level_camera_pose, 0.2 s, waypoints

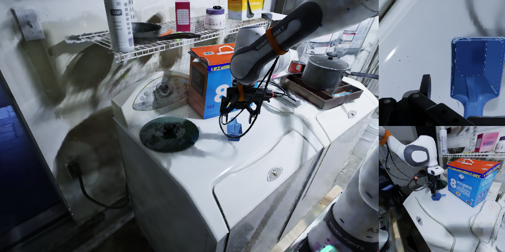R 197 487 711, 4 100 -2, -99 4 12, 85. Camera 563, 1 58 81, 100 -2 0
R549622428504600498401504512085

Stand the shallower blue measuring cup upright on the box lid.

R547621428500600500401500513084
